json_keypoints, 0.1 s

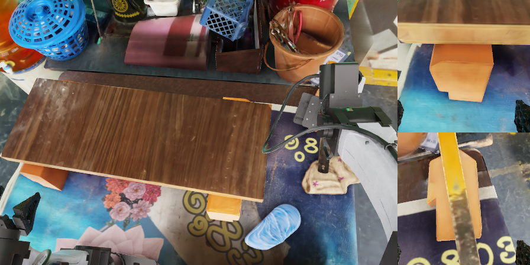R 397 -210 100, 53 -17 -83, -25 -97 4, 94. L 114 451 108, 84 -2 -55, -2 -100 0, 93. Camera 49 -32 738, 38 16 -91, 17 -98 -10
{"right": {"points": [333.8, -189.5, 200.3, 411.1, -154.7, 98.1, 382.5, -264.8, 102.3]}, "left": {"points": [14.0, 453.4, 174.0, 113.3, 394.7, 108.5, 115.5, 507.8, 108.2]}}

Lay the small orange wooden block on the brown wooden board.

{"right": {"points": [349.6, -194.0, 192.9, 426.0, -152.8, 92.3, 401.1, -264.1, 92.4]}, "left": {"points": [14.0, 453.3, 173.8, 113.3, 394.3, 108.3, 115.5, 508.0, 108.0]}}
